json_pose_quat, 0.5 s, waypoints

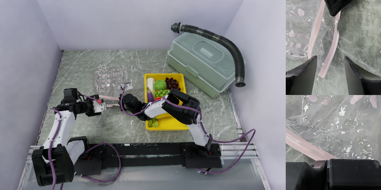R 290 137 23, 69 58 -43, 50 -82 -29, 0. L 233 235 99, 44 -66 -61, -87 -15 -47, 50. Camera -206 22 942, 51 -2 -86, -2 -100 1
{"right": {"position": [0.290, 0.137, 0.023], "rotation": [0.261, -0.832, -0.153, -0.465], "gripper": 0.000}, "left": {"position": [0.233, 0.235, 0.099], "rotation": [0.077, 0.621, -0.646, 0.437], "gripper": 0.050}}

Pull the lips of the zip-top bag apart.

{"right": {"position": [0.288, 0.129, 0.012], "rotation": [0.243, -0.840, -0.160, -0.457]}, "left": {"position": [0.236, 0.232, 0.108], "rotation": [0.076, 0.610, -0.648, 0.450]}}
